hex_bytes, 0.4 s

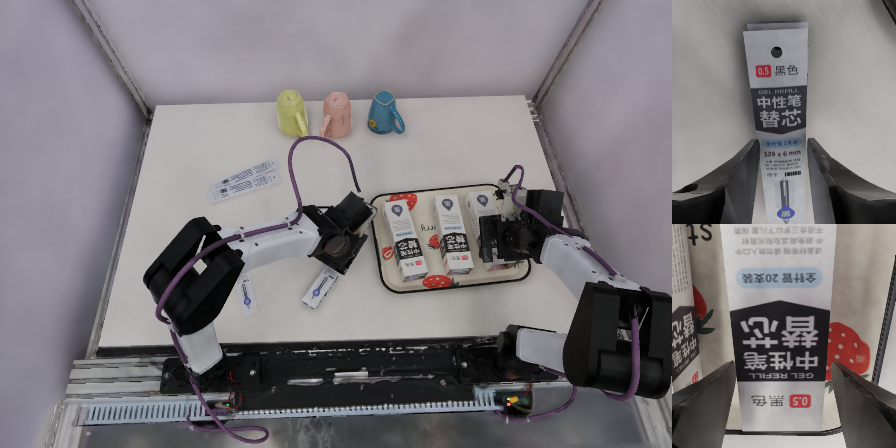R 365 871 377, -6 88 48, 99 1 11, 73. L -10 873 350, 18 94 27, 83 0 -56, 34. Camera 907, -1 89 46, 100 1 0

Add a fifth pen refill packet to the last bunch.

8027F780180C7FA7F31D28067FB80980A7FF7FC9CE
